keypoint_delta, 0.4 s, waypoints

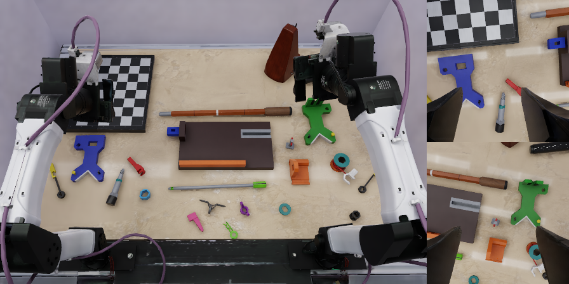R 237 661 511, -13 65 75, 98 -1 18, 87. L -303 725 484, 5 75 66, 100 1 -10, 68. Camera 957, -1 88 48, 100 1 0

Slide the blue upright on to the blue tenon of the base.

R500500500500501499500501499 L427626471493524475484525461
